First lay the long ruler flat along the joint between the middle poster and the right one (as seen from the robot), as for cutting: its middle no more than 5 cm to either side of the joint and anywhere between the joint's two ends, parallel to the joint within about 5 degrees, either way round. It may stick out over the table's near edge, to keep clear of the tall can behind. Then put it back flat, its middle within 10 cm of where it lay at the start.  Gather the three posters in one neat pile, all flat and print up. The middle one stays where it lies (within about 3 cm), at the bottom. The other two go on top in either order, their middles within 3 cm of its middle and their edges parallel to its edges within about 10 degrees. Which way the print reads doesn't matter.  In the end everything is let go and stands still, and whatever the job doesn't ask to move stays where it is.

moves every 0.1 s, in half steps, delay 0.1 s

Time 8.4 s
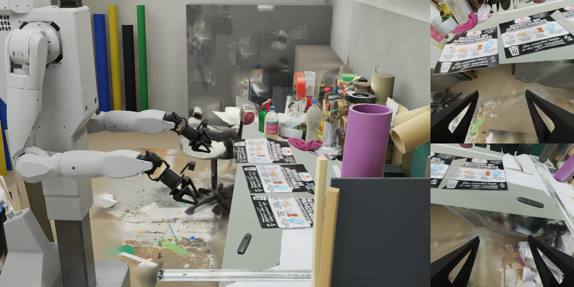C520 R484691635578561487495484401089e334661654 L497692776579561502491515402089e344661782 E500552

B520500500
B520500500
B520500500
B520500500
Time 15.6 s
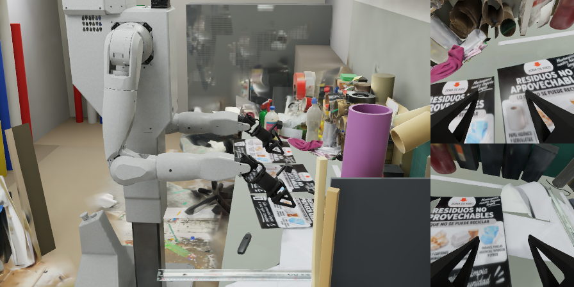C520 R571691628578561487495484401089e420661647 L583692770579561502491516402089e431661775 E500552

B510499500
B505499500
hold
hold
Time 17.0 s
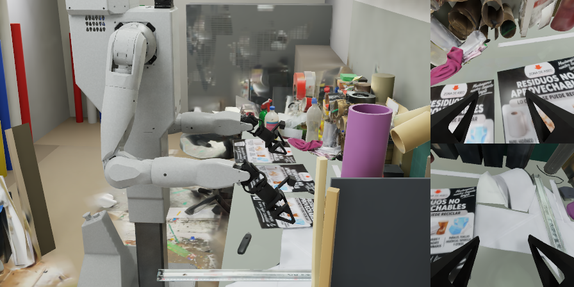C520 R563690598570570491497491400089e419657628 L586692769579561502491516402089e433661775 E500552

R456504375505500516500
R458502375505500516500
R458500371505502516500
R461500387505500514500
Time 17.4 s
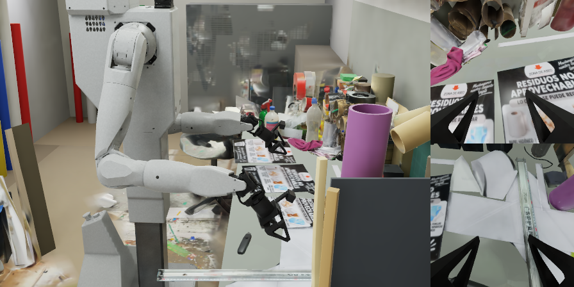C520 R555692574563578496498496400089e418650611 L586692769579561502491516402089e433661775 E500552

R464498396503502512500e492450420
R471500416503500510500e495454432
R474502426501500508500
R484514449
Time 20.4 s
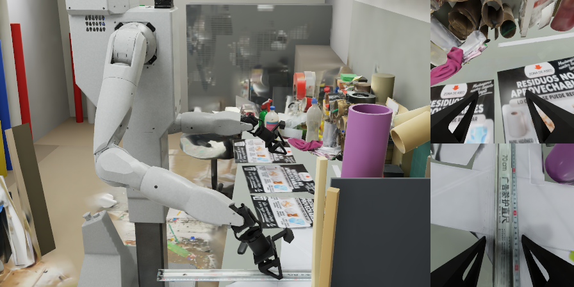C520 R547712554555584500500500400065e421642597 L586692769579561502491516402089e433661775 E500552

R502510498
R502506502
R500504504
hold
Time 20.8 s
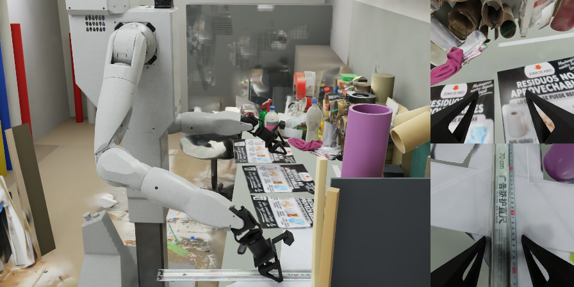C520 R548713553555583500499500400065e421642597 L586692769579561502491516402089e433661775 E500552

hold
hold
R500500502500498500460
R500500500500500500460
R498500496498500502460
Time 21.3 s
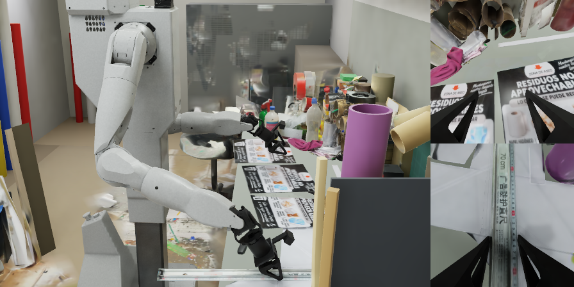C520 R548713554556583501500501400051e421642597 L586692769579561502491516402089e433661775 E500552

R498500496500500502460
R498500498500500500460
R496502500500500500460
hold
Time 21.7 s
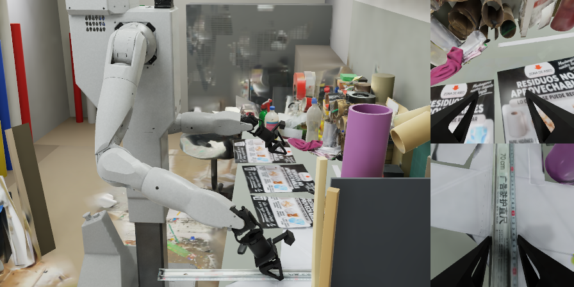C520 R548713553556583500500501400050e421642596 L586692769579561502491516402089e433661775 E500552

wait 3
R484490501
R470484500
R442486496500504502490
R425486492500508500490
R427472493500508498490
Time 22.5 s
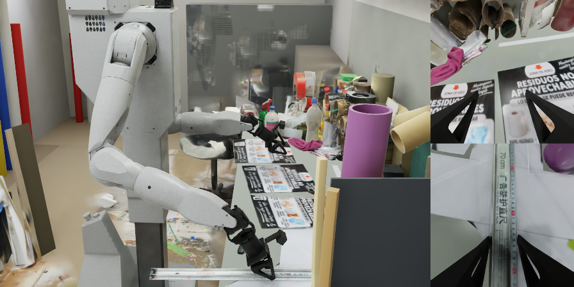C520 R540713553554584499498500400050e414641597 L586692770579561502491516402089e433661775 E500552

R438462501502506498490
R465428509
R487400509e454468475
R506400526500496494490e466472478
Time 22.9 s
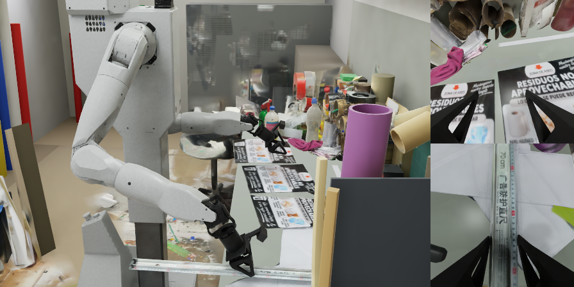C520 R526707552552585497493500400050e401639598 L586692770579561502491516402089e433661775 E500552

R511414541498496494490
R520450581500496496490
R525476614504496496490e490518531
R529490642506494496490e495526542
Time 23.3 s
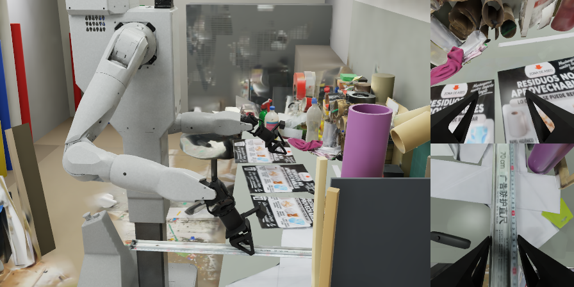C520 R527694561553585494494497400050e395638598 L586692770579561502491516402089e433661775 E500552

R533484646506494494490
R537476638502498494490
R541474639502498494490
R541472643503496492490
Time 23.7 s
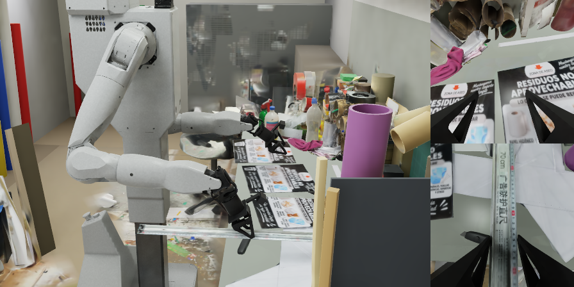C520 R530697589552586497496498400050e395643607 L586692770579561502491516402089e433661775 E500552

R539470639504492494490
R540466625500496494490e533500485
R542466629502496494490
R544466631501496492490
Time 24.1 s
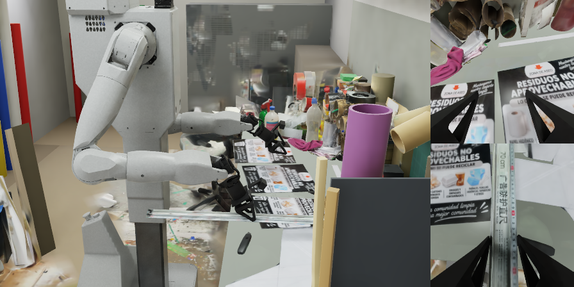C520 R533697618551586499500500400050e398645608 L586692770579561502491516402089e433661775 E500552

R546468633501496492490
R543472643503496492490e555528536
R543470645506496494490
R545468639504498494490
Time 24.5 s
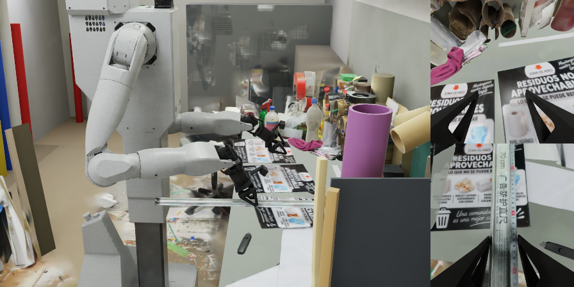C520 R537697645551586500503498400050e406650614 L586692770579561502491516402089e433661775 E500552

R546466637503498492490
R545472641506498494490
R539476641506498496490e556526578
R540476627506498494490
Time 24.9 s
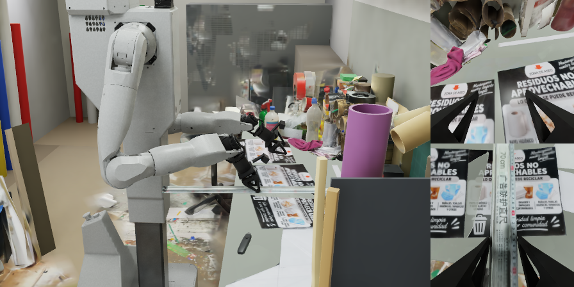C520 R542696672552585500505497400050e415657628 L586692770579561502491516402089e433661775 E500552

R539474619506498494490
R535496586502500494490
R529516570
R521534543
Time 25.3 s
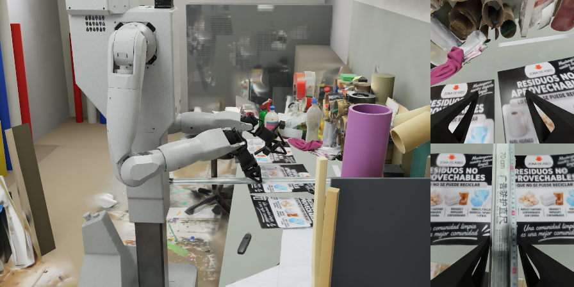C520 R546698694553585503506499400050e422660641 L586692770579561502491516402089e433661775 E500552

R517544511
R518542497
R516538495
R516522497
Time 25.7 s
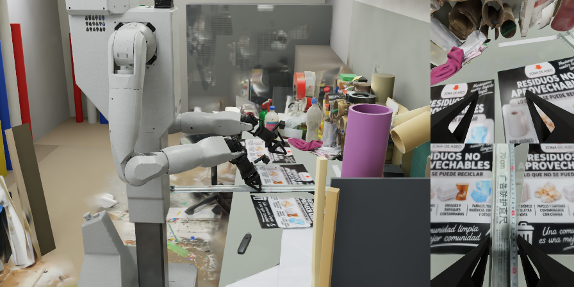C520 R547710697553585503506499400050e424660642 L586692770579561502491516402089e433661775 E500552

R516508499
R514502501
R514504499
R510504497
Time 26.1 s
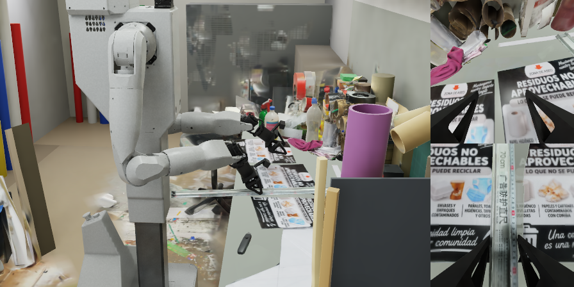C520 R548713698554584503506500400050e425660641 L586692770579561502491516402089e433661775 E500552

R506502498
R506502496
R504502496e509496489
R504502498
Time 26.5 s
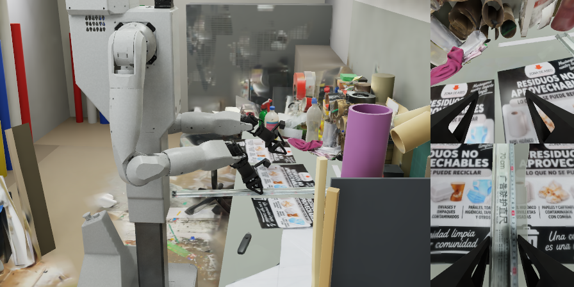C520 R548713698555583503506500400050e425660641 L586692770579561502491516402089e433661775 E500552

R506502496
R506502496
hold
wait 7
R502502498500500502517
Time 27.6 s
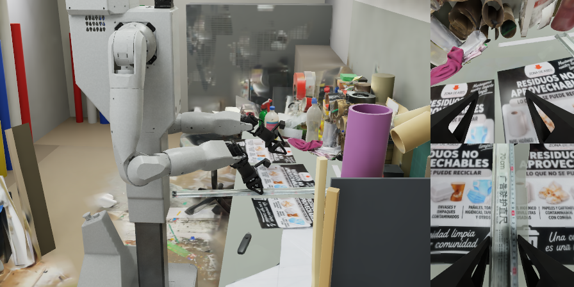C520 R549713698555583503506500400050e426660640 L586692770579561502491516402089e433661775 E500552

R502502498500500502517
R502502498500500500515
hold
R498500504
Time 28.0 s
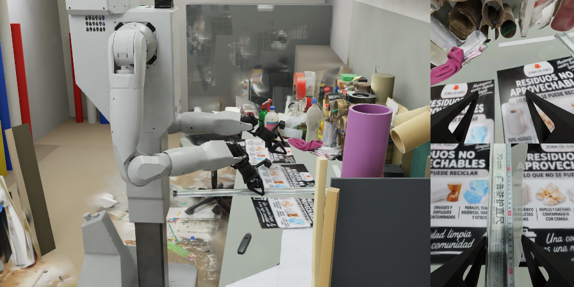C520 R550713697556583502506499400064e427660640 L586692770579561502491516402089e433661775 E500552

R498500504
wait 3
R498476502
R498452502
R498424502
R504404502
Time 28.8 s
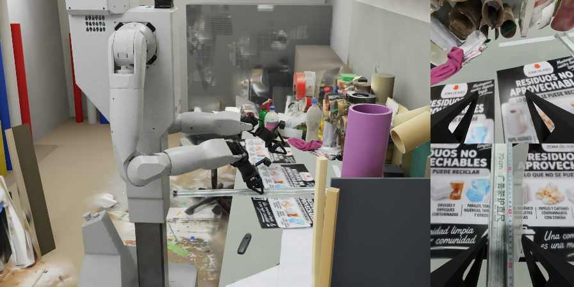C520 R548709696554584502507499400065e426660640 L586692770579561502491516402089e433661775 E500552

R506432502
R505466508
R500490504
R500492500
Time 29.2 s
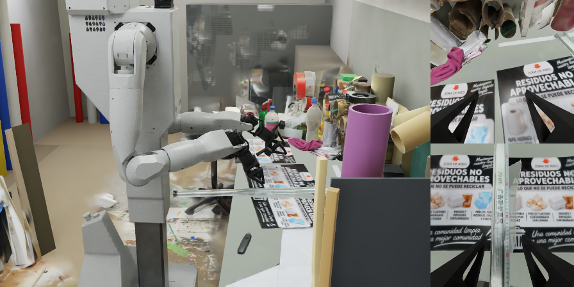C520 R549700696555583503506499400065e426660641 L586692770579561502491516402089e433661775 E500552

R502492500
R502494500
R502494500
R502494500
R500494500
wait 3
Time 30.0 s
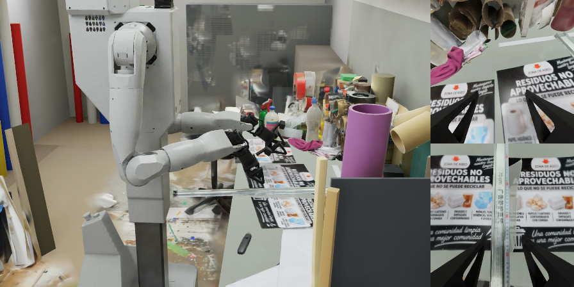C520 R549699696555583503506499400065e425660641 L586692770579561502491516402089e433661775 E500552

hold
R501522508
R501540514
R501544516
R502522506
R508514501
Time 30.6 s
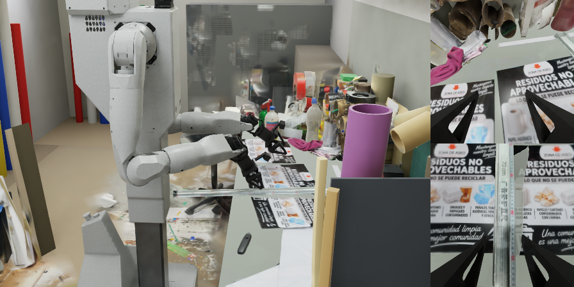C520 R548707699554584503507499400065e426660641 L586692770579561502491516402089e433661775 E500552

R508516499
R508518497
R504516498
R504512498
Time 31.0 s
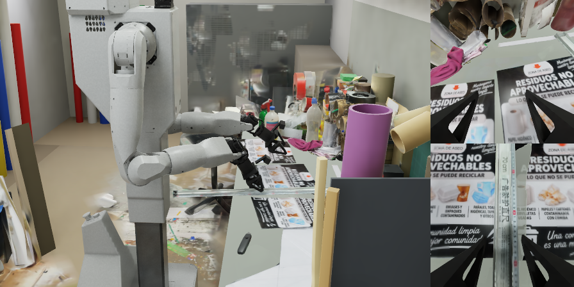C520 R548710699554584503506500400065e426660642 L586692770579561502491516402089e433661775 E500552

R506512498
R506512498
R504512498
R504506498
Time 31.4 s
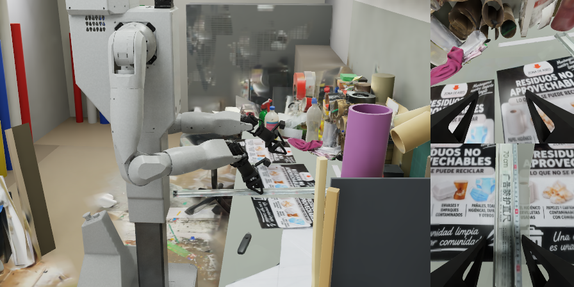C520 R549713700554584503506500400065e427660642 L586692770579561502491516402089e433661775 E500552

R504504498
R504504498
R502504498
R502502498
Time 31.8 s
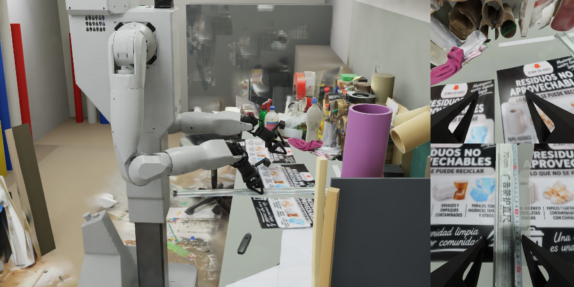C520 R549713700555584503506500400065e427660642 L586692770579561502491516402089e433661775 E500552

hold
hold
R500502498500500500460
R500502498500500500460
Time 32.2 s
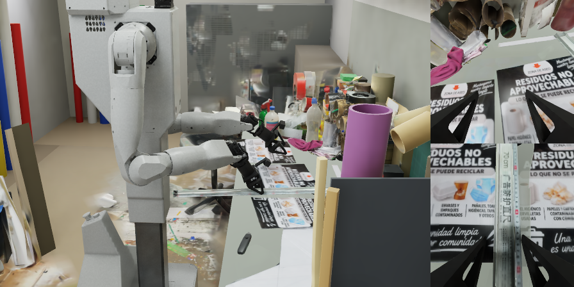C520 R549713700555583504506501400058e427660642 L586692770579561502491516402089e433661775 E500552

R500502496498500502460
R500500494498502502460
R498500496498500502460
R498500496500500500460
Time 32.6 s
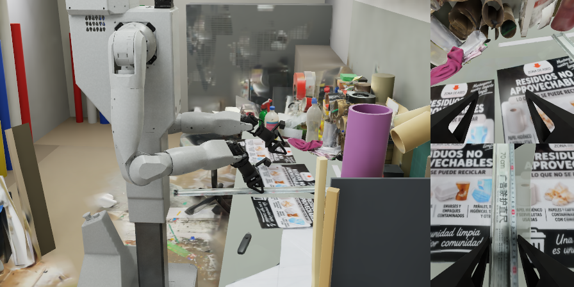C520 R550713701555583504506501400050e427660642 L586692770579561502491516402089e433661775 E500552

hold
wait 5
R500482498
R500466498
R500434500
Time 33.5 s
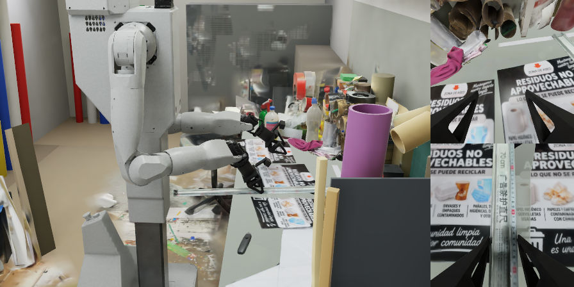C520 R549713699555584503506500400050e427660641 L586692770579561502491516402089e433661775 E500552

R507404510
R512392505506500496490
R518396495506500494490
R513428461506500494490
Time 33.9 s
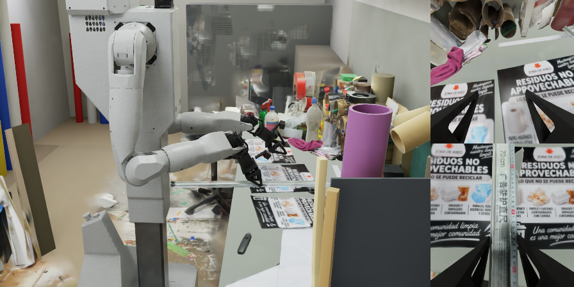C520 R547701695552585501506497400050e425660641 L586692770579561502491516402089e433661775 E500552

R509456431506502494490
R504476395
R504484371
R504482373502502496490
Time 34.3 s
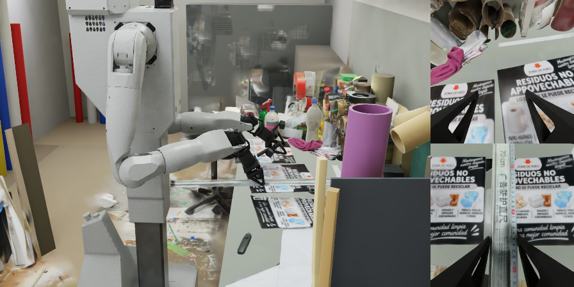C520 R548695679553585502505499400050e422658632 L586692770579561502491515402089e433661775 E500552

R507478375
R509478375502502496490e497444376
R507480375e502432367
R510478363502502496490e502420363
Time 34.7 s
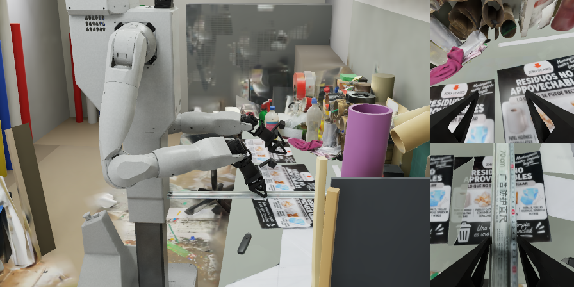C520 R547696655553585501503499400050e419651612 L586692770579561502491516402089e433661775 E500552

R512476343500504494490e498408364
R515476322500504494490e496398364
R510478315500504494490e492390368
R508480313500504496490e491386376
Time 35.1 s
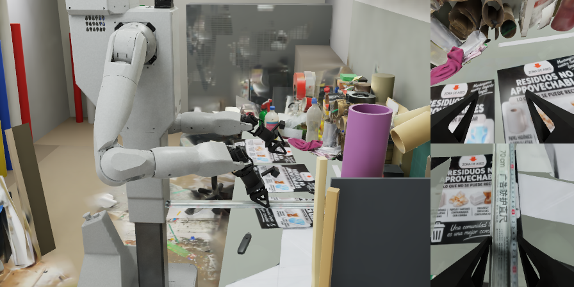C520 R547696633553585500501500400050e418639593 L586692770579561502491516402089e433661775 E500552

R508480309e494384388
R509478307500504494490e494386398
R511478305500504494490e497390412
R512478309498504494490e498400426
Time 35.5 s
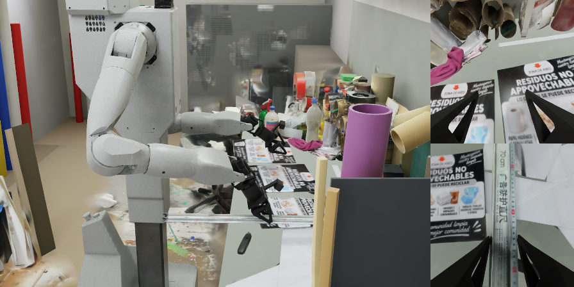C520 R546696605553585500499501400050e416623577 L586692770579561502491516402089e433661775 E500552

R510478321e504414442
R510480343
R510482371500502496490
R512488393
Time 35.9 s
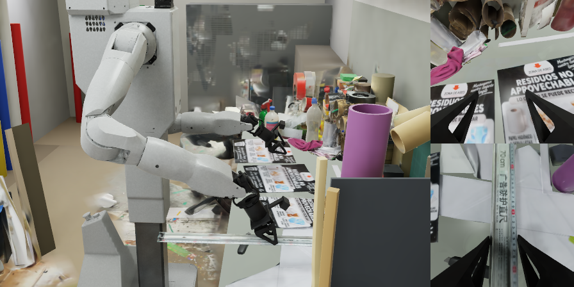C520 R546695570553585497497499400050e417608567 L586692770579561502491516402089e433661775 E500552

R513490401
R517508429502500494490
R520522446502502494490
R523538480502500494490
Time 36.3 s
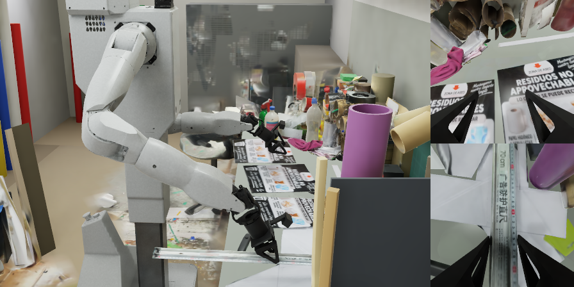C520 R544698550552585496495498400050e419605565 L586692770579561502491515402089e433661775 E500552

R523546510504498494490
R522546524506498494490
R522540522506498494490e514546531
R525520516503498492490
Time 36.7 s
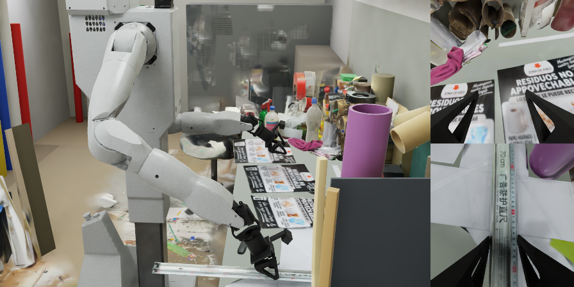C520 R544710549552586496495499400050e421612569 L586692770579561502491515402089e433661775 E500552

R525508512504500494490
R521502510
R517506515
R515502515
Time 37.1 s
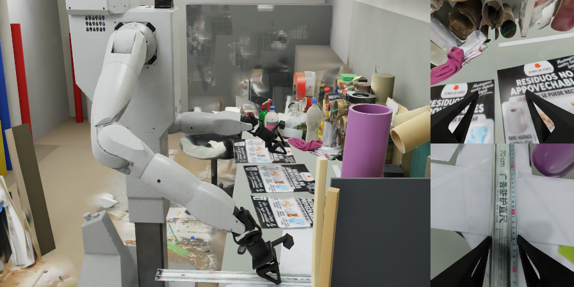C520 R546713548553585496494499400050e423616571 L586692770579561502491515402089e433661775 E500552

R513500517
R509500517
R509500517
R509500519
R507500516
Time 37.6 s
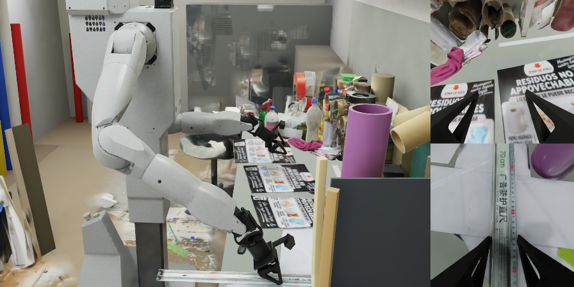C520 R547713548554584496494499400050e424617572 L586692770579561502491515402089e433661775 E500552

R503500512
R501500508
R500500506
R498500504
hold
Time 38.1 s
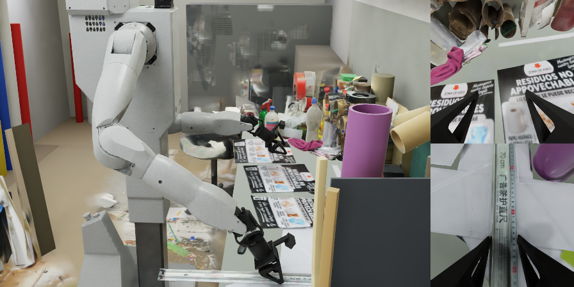C520 R548713549555584497495500400050e424617572 L586692770579561502491515402089e433661775 E500552

hold
hold
R500498502500500500514 L500498502500500500460
R500498500500500500514 L500498500500500500460
R500498500500500500513 L500498500500500500462
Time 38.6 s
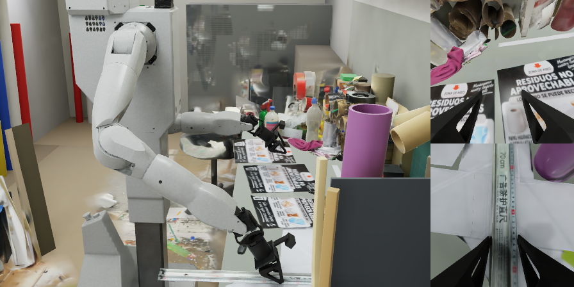C520 R548713549555584497495500400055e424617572 L586692770579561502491515402064e433661775 E500552

L500498500500500500482
hold
hold
hold
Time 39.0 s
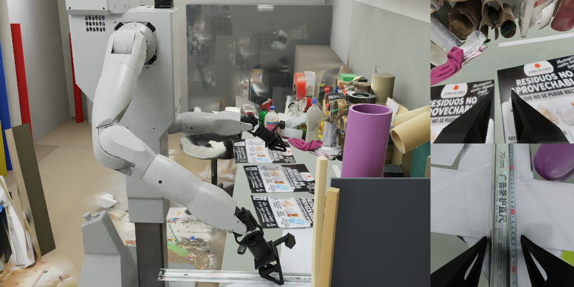C520 R548713549555584497495500400062e424617572 L586692770579561502491515402035e433661775 E500552

hold
R500482500
R500464500
R500434496 L487498519504508504500
R501406484 L475496536507516510500
R502404502492492501500 L463494561513522513500
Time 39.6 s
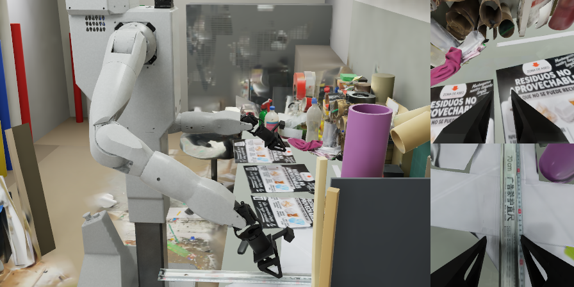C520 R547707553554584499495502400062e421614570 L584692769578562499486516402035e433661779 E500552

R496422526490484503500 L458494577517524515500
R491456571491472509500 L445492591519534519500
R488482599489464511500 L432490606524542524500e478428688
R489492621487456513500 L417488621526550530500e479398718
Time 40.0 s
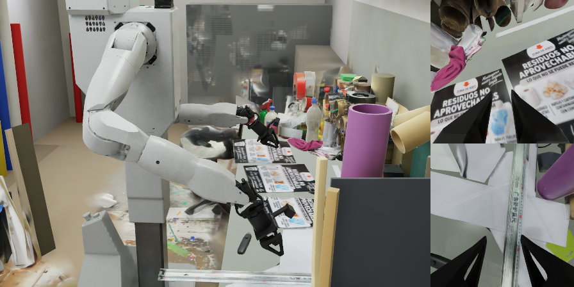C520 R547695561551586501509496401062e419604564 L577691781571570492469522407035e430656799 E500552

R498484627487456511500 L402486640531558536500e481364742
R508476626485454509500 L388484657535568539500e484328760
R512472623485454507500 L373482676540576545500e489292772
R512474625487454507500 L358480693544586551500e495258775
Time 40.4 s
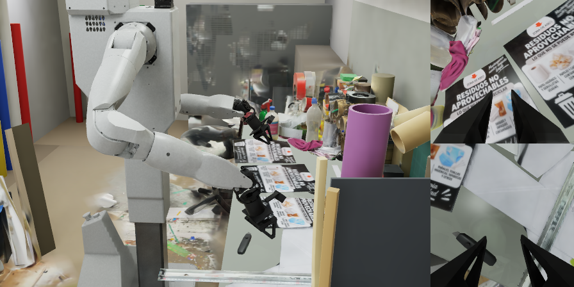C520 R542697589539592509542491410062e423604564 L569691793563577487452526416035e428647819 E500552

R510476630487454507500 L346476710548594556500e503224775
R510478634488456507500 L340472717549596558500e510212760
R518476579492474503500 L349472702546590557500e516222731
R520476581492472503500 L346468710549592558500e523212717
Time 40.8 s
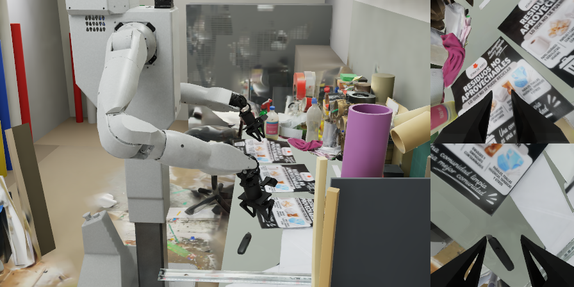C520 R540696615528595513568490428062e431607566 L560692805553584484435527429035e426634838 E500552

R515482545492482501500 L358468693546586555500e529230688
R510484577490472503500 L355466696546590557500e535224672
R512484557494480500500e543498507 L369468677542580553500e537252646
R509484590492470505500e563504515 L371468674542580553500e542260627
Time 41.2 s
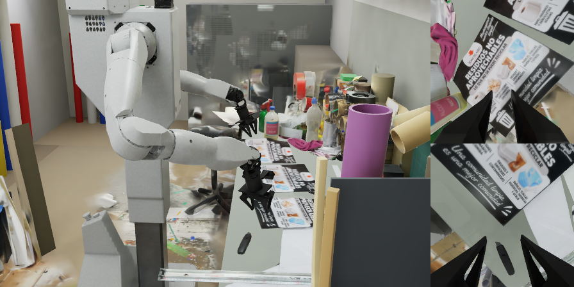C520 R539696626522597511579489440062e438610568 L550691819540590483419526447035e425617853 E500552

R518478555494480500500 L386468655538574549500e542284605
R522474579490472501500 L387470653538574549500e541302587
R511482612486460505500 L389472649538572547500e531332566
R503486642487450511500e618506545 L402478630533562542500e518378545
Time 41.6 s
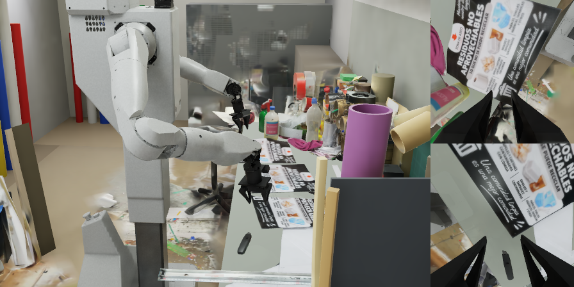C520 R538696639515598510589490455062e447611572 L539688835523597488406519470035e427598864 E500552

R510478662487446509500e634496568 L412484609527554536500e518394529
R518474659483444507500e635504580 L423492590523546532500e507426517
R518474661483444507500e635508592 L441492573518532525500e496460506
R517482647487452507500e625510589 L476496532507512510500
